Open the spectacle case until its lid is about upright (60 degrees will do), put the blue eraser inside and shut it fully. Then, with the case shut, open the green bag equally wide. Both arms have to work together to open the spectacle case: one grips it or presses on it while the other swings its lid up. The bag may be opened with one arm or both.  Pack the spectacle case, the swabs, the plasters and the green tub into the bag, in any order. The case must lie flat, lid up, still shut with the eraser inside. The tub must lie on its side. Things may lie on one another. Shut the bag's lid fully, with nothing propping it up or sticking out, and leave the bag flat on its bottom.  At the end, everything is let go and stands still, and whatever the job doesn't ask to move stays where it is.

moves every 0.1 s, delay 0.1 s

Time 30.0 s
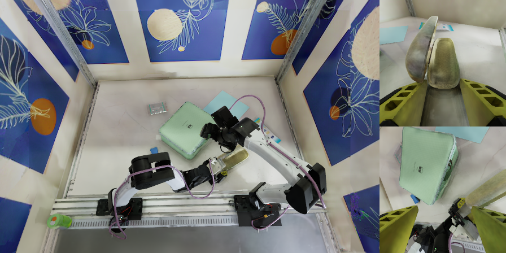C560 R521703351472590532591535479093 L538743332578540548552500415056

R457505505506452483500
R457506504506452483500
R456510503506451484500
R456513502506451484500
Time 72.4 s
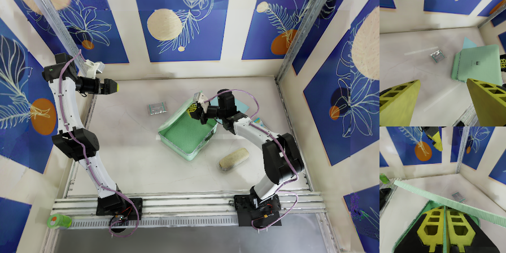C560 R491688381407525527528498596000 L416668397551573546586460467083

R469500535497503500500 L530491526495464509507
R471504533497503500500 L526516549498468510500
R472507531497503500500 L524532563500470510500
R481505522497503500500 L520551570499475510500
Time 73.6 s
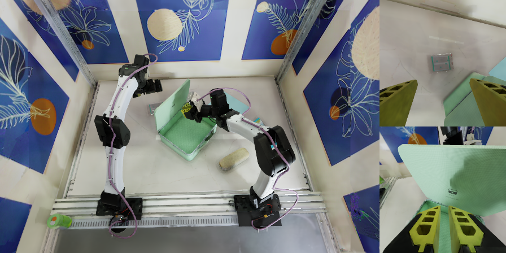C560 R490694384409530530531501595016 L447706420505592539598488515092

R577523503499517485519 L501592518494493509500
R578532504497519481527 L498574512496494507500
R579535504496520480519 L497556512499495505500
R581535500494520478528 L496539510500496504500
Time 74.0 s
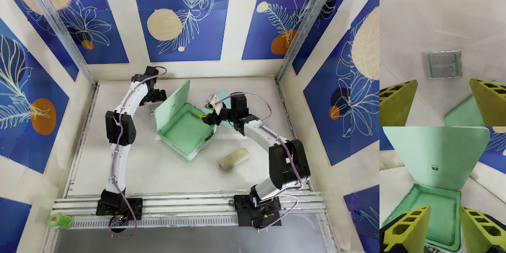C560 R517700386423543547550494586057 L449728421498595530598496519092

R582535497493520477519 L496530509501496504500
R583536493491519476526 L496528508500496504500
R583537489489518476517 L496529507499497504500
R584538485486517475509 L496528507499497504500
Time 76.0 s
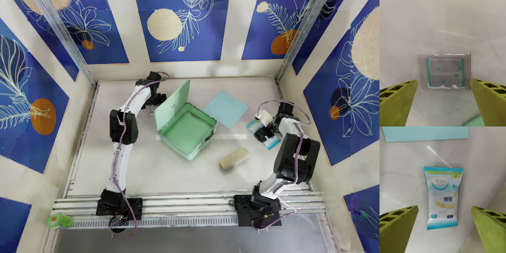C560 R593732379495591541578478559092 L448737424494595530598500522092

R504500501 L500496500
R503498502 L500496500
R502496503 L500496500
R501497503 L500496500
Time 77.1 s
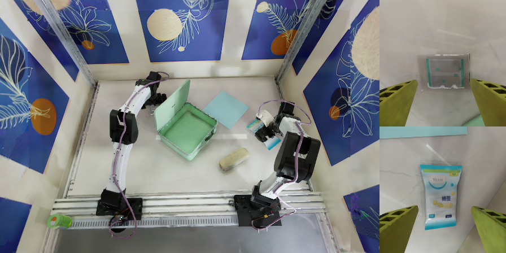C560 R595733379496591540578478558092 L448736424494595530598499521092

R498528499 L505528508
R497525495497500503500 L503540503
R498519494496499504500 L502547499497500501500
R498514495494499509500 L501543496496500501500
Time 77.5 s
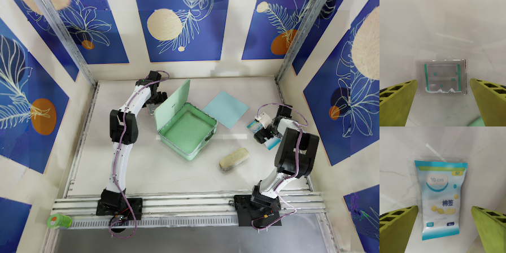C560 R595740380496592539579479558092 L449737426495594534598498521092

R496512496492499513500 L502534497496500501500
R495511499491498515500 L501533496495500501500
R493511499491497515500 L501533495495500501500
R492508496493497512500 L501533495495500501500
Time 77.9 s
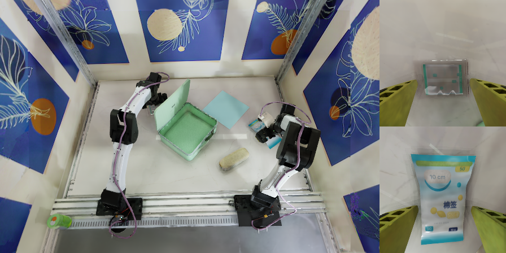C560 R598744382490593535581488557092 L449739427495594534598497521092

R492505495496498508500 L501533495495500501500
R490504493497497505500 L501533495495500501500
R490504493497497504500 L501531495495500501500
R490504492497497504500 L501524495496500501500
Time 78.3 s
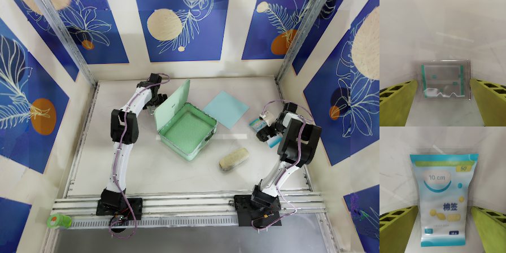C560 R599744383486593533582492557092 L449744426494595532598499521092

R490504492497497504500 L501512497
R490504492497497504500 L500510497
R490504492497497504460 L500510497498500500494
R491503493498498504460 L500510497498500500494
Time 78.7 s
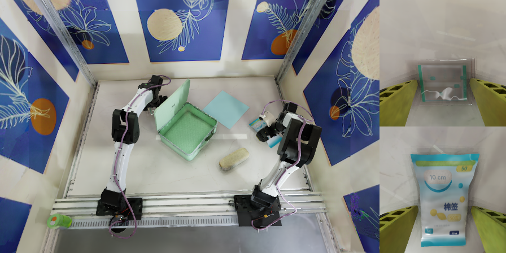C560 R599744382486594532582493557088 L449744426493595532598500521091

R492503494498498504460 L500509497
R493503494498499504460 L500509496
R493503494498499503460 L500509496
R495503495498500503490 L500509496
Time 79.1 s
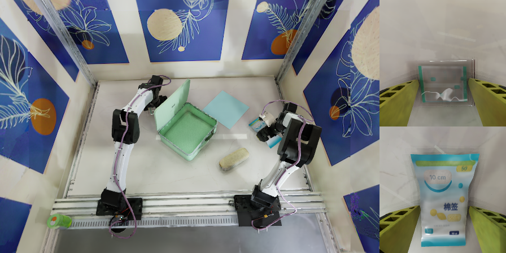C560 R598744382484593532581494559084 L449744427493594533598500521087

R496503495498500502490 L500509496497500500492
R497503495498501502490 L500509496497500500492
R497504495 L500509495497501499495
R497504495 L500509495497501499500
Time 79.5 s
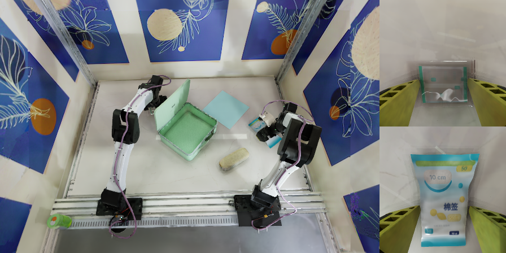C560 R598744382483593532581494559084 L449744427493594533598500522083

R497503495 L500509495497501499500
R497504494497500501490 L500509495497501500460
R497504492496501501490 L500509495497501499490
R496497489495501502490 L500509494497501500490
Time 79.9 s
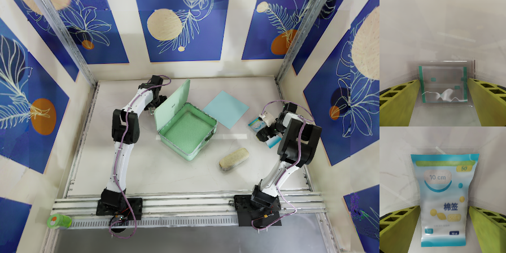C560 R597744382482593532581495559084 L449744427493594533598500522083

R495489486493501502490 L500510493496501500490
R496473486494501502490 L499505490495501500490
R498457489495501501490 L498501488494500500490
R504449500501501498490 L498489485492501501490
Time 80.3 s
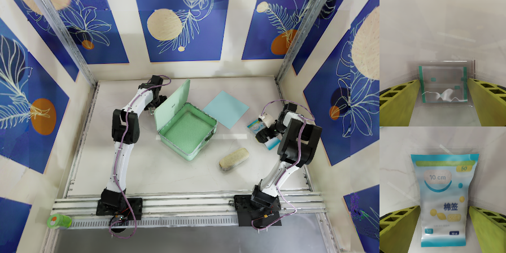C560 R595744377478594524580504559084 L449744427493594533598500522083

R510444515508501494490 L497476483491501501490
R512453521512501492490 L498463485493501501490
R512465521512501492490 L498450487495501500490
R512474518511501493490 L499447496500501499490
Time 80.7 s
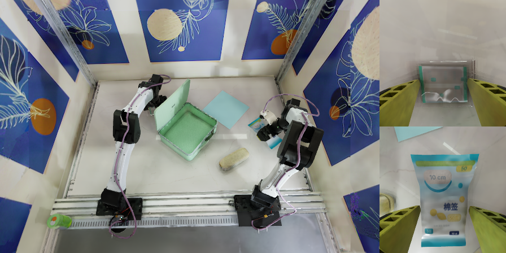C560 R594735376476595521580507559084 L449742425492596528598502522083

R513475519511501493490 L501449503504501498490
R513475519511501493490 L500464500
R512475519511501493490 L498476496
R512475520511501493490 L498481494
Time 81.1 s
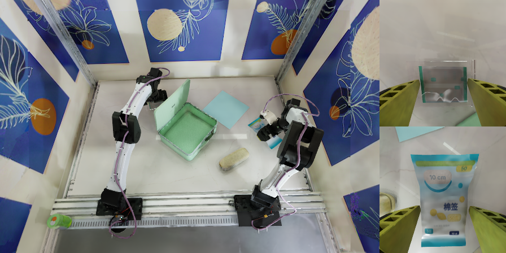C560 R594735376476595521580507559084 L449733427494595532598499522083

R512475520511501493490 L498480495
R512477519510501493490 L498478497
R510483515508501494490 L499477498
R508493510505501496490 L499477499
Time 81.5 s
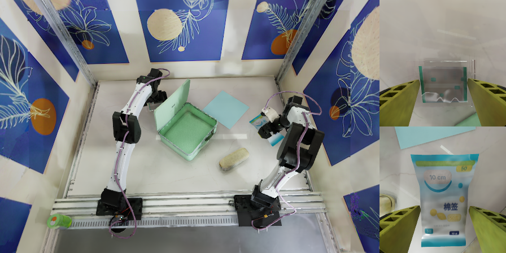C560 R595730379478594527581502559084 L449734426493595529598500521083

R506500505502501497490 L500481499
R505502503 L500485500
R503502502 L500486500
R502502501 L500487502
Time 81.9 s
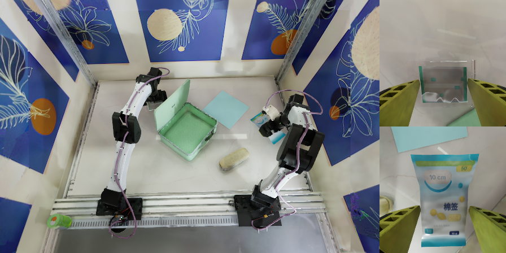C560 R596728380481594530581498559084 L449732425493596529598500521083

R501502500 L501488502
R500502499 L501488502
R499502499 L501489502
R499502499 L500491502
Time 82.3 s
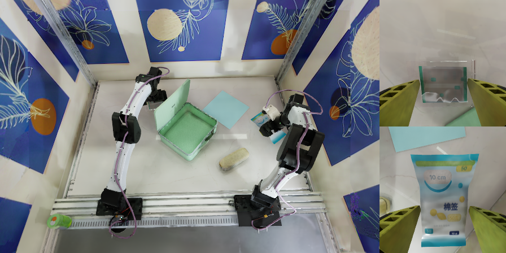C560 R597728381482594530581497559084 L449731425494595529598500521083

R499502498 L500495502
R499502498
R499502499 L500503500
R499502499 L500503499
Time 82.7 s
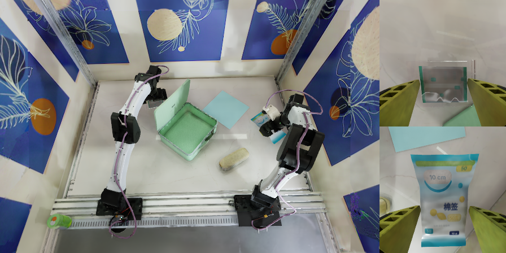C560 R597728381482594530581497559084 L449728426494595531598499521083

R499502499 L500503500
R499502499 L500503500
R499502498 L500503500
R499502499 L500503500
R499502499 L500503500
R499502499 L500503500
R500502498 L500504499
R500502499 L499505499
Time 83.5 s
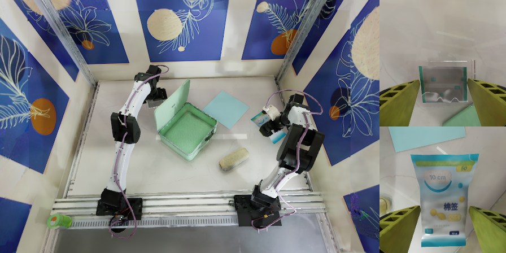C560 R597728381482594530581497558084 L449727426494595531598499521083

R499502499 L499506499
R499502499 L492501497499500501490
R499502499 L485497494500500502490
R500502499 L471489480499500504490
L459474472502499504490
L453460464506498504490
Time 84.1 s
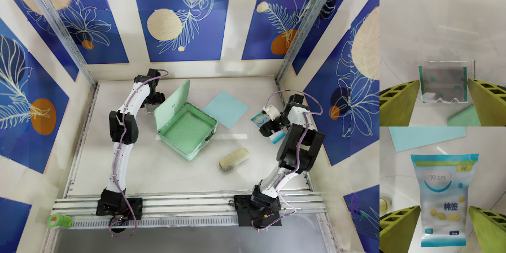C560 R597729380482594530581497558084 L445731418492597523598504519083

L452455460508497504490
L459463451508497505490
L465473444507497506490
L474484436507497506490
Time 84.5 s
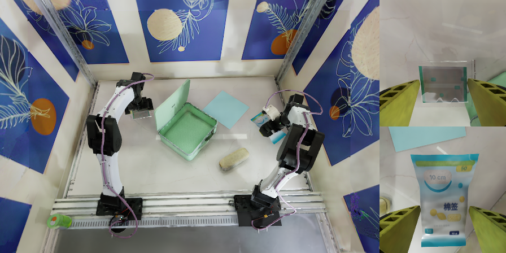C560 R597729380482594530581497558084 L432719399490597522597505522083

L479488434508497506490
L487492433510497506490
L494495432512496505490
L507501432514497504490
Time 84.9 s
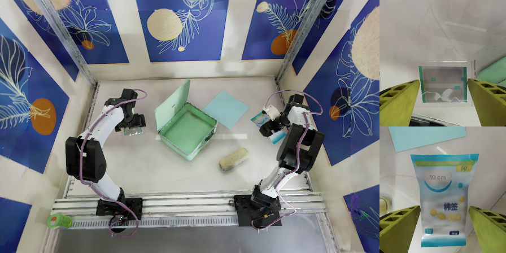C560 R597729380482594530581497558084 L427716372486596524597508523083

L516504433515497503490
L530503444515499502490
L539501454514500501490
L552497470511503502490
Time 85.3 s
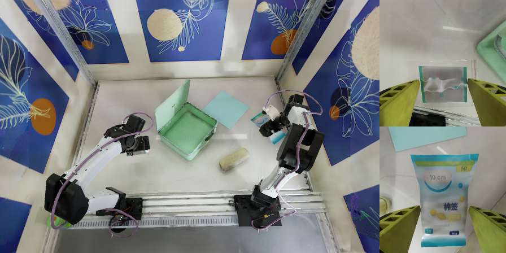C560 R597729380482594530581497558084 L437716348489593535599506515083

L558496478507505504490
L562495494502505506490
L568491510500505506490
L569494527499502505490
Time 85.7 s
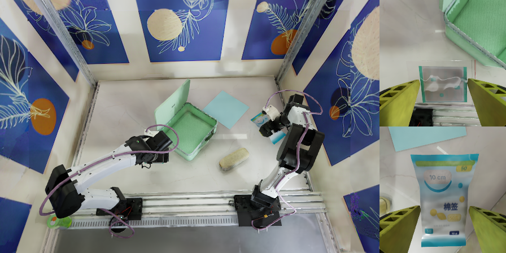C560 R597729380482594530581497558084 L461715339495592539600507498083

L566498535498501504490
L558506544495499503490
L552511550493499500490
L543514558493498497490
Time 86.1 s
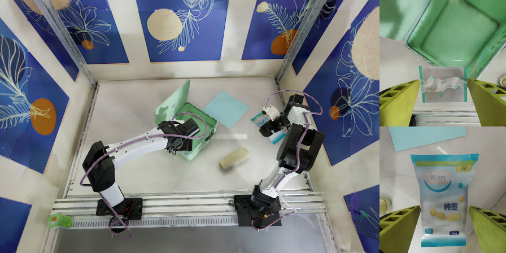C560 R597729380482594530581497558084 L486714353496593537600506495083

L533516567493496495490
L521523563496496494490
L514529555499496494490
L507543531499498496490
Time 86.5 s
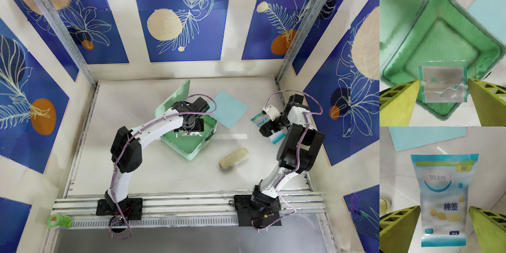C560 R597729380482594530581497558084 L497717374501594534600499500083

L509550520501499497490
L508554511
L503558505500500500490
L501555503499501501490
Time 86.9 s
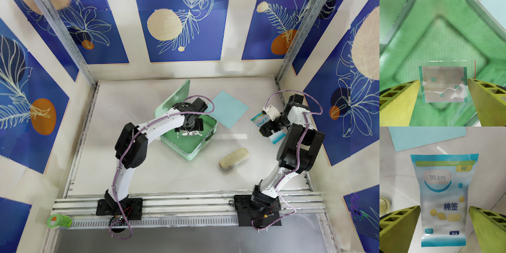C560 R597729380482594530581497558084 L498728379502594533600497502083

L500549502499500501490
L499535502500500501490
L498525501500500501490
L499519502500500501514
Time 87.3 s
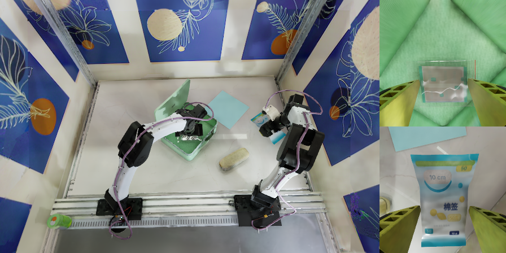C560 R597729380482594530581497558084 L497738378501595531600498502083

L498518501500500502511
L498518501499500502510
L497518500
L497518500
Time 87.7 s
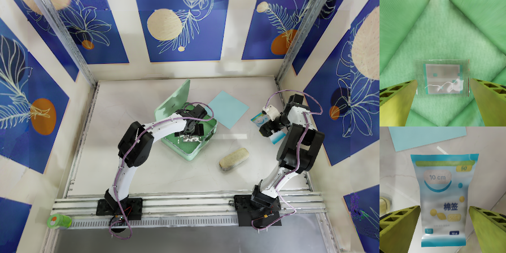C560 R597729380482594530581497558084 L498738378502595532600498502092

L497518500
L496516499
L495512498
L494499497498500503500
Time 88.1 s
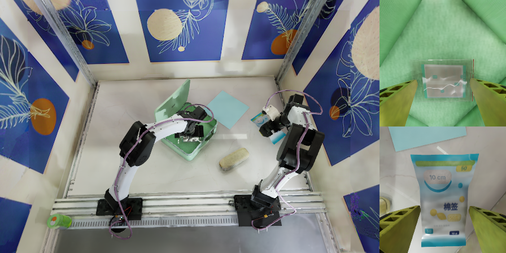C560 R597729380482594530581497558084 L497742378500595530600499501092

L494488497498500503500
L493470496498499503500
L493453495497499503500
L495438498499499502500
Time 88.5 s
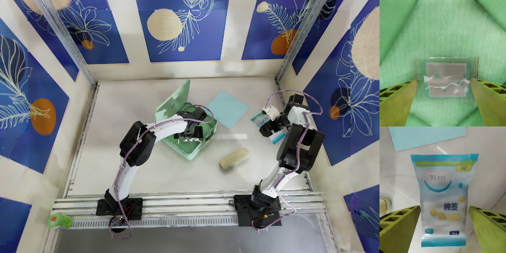C560 R597729380482594530581497558084 L496741377499596529600501501092

L496430499500499501500
L497436500502499499500
L498444501503499498500
L495458498503499498500
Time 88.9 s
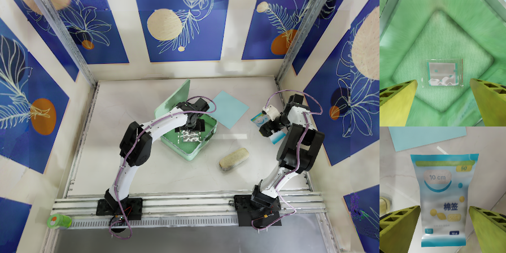C560 R597729380482594530581497558084 L498729379499596529600500501092

L494465497
L494469497
L494469497
L495469497
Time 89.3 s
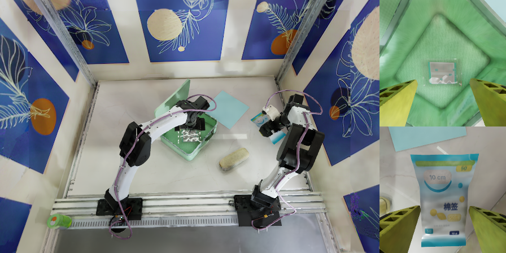C560 R597729380482594530581497558084 L498726379499596529600501501092

L496472499503499498500
L498480501
L499491501
hold
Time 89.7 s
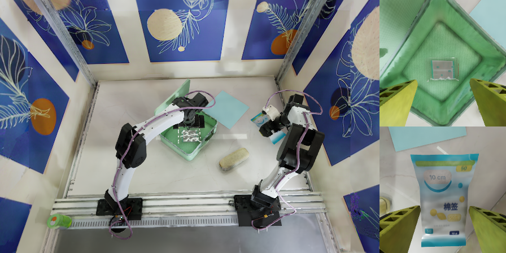C560 R597729380482594530581497558084 L498718379502595532600498501092

L498504501
L499503502
L500503502
L500503502
L500503502
L500503502
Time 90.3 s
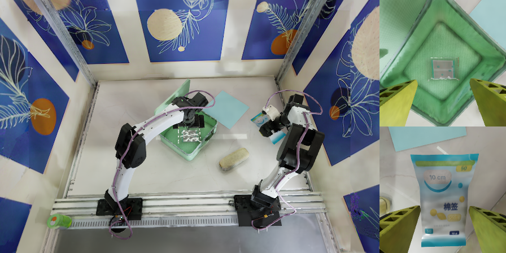C560 R597729380482594530581497558084 L497718378501595531600498501092

L500503501
L500503501
L500503501
R489496497498500500490 L498500493503496501495
R478493495497501500490 L495497485507492501495
R457485493496500500490 L484494463510488502500
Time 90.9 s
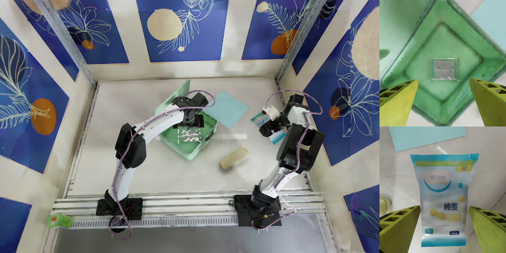C560 R595729381481594529581498559084 L495719378497595532600501506088

R440478491496500499490 L479485445513486501500
R428470491497499498490 L469477438516483498500
R425467492498499498490 L459476442518480495500
R425473496499500498490 L441486452516475494500
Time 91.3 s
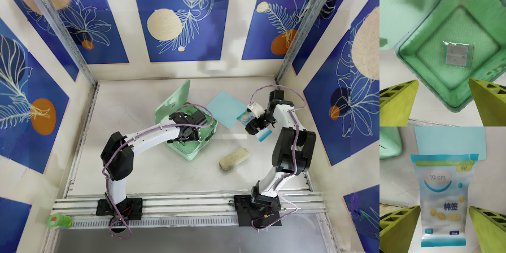C560 R571724381478594526575500566084 L486716356489591541598504517088

R427475500499500497490 L430495460514472495500
R427475508502501497490 L423501471512468496500
R426476513503501498490 L420505477510466496500
R425487513502501498490 L415507483508462498500
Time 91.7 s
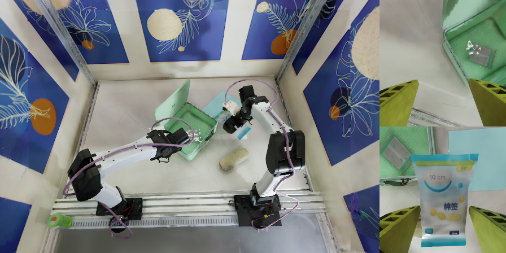C560 R546718381475594524569500572084 L466714346482587546591497541088

R424496512500501498490 L409510485505460501500
R423498512501501498490 L407510483502458505500
R422496513503501499490 L406510479500458509500
R433501514505501500490 L408508473498458512500
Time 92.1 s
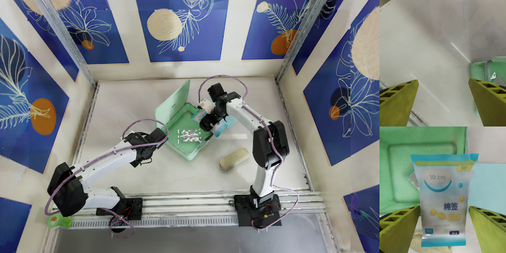C560 R517719384473594521563501577084 L439715344465585540564491576088

R444507515506501501490 L410506469496459513500
R469522515507502501490 L414504462494459515500
R484531519508503501490 L417502456492460516500
R496535516507503500490 L424499449490462517500
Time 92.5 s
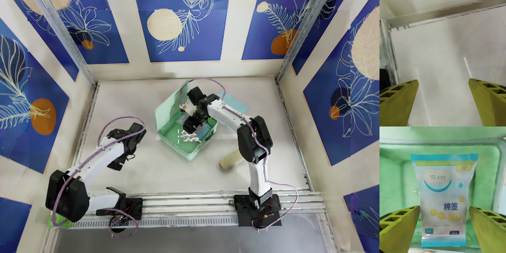C560 R500725384471594520560502580084 L411717339444581517521494598088

R500540512505503499490 L428498444488463517500
R501537509504503498490 L435496436485463516500
R502531508504503498490 L439496429483462516500
R502517509504503499490 L448494421482462514500
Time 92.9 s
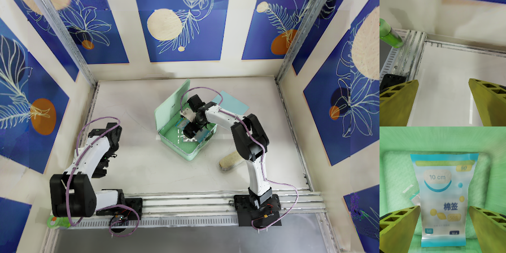C560 R500738383472594519560502580084 L387715326434573484475498597088

R502507508504503499490 L456493416483462513500
R502501509505503499514 L467493415486464511500
R502500509504503498510 L475493416488465510500
R504501506503503497509 L485502428492473507500
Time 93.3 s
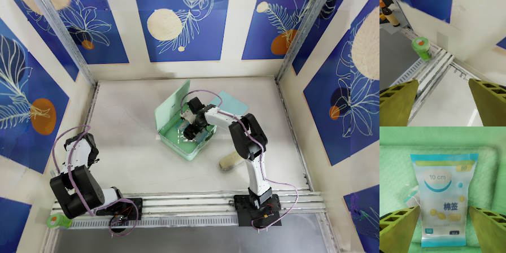C560 R500741384472594519560502580089 L370714302442563448433500574088

R505501504502503497500 L489510441496480507500
R507493501501503496500 L495516462497491504500
R510485497499503495500 L497517476496498501500
R511465496498504495500 L500512488496502499500
